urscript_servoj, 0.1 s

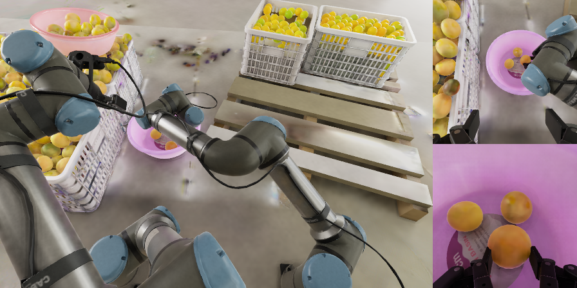R joints -38 -149 -40 -225 -87 185, 633 255 54, 43 43 -79, 71 -71 0, 53. L joints -45 -53 -109 -86 72 40, 372 366 434, 49 1 -87, 1 -100 0, 88. Camera -117 5 911, 63 3 -78, 8 -100 2
servoj([-0.6689, -2.6050, -0.6923, -3.9212, -1.5179, 3.2295]) # right
rq_move(101) # right
servoj([-0.7899, -0.9300, -1.9033, -1.5011, 1.2563, 0.6992]) # left
rq_move(0) # left

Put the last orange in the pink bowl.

servoj([-0.6696, -2.6270, -0.6723, -3.9186, -1.5183, 3.2288]) # right
rq_move(49) # right
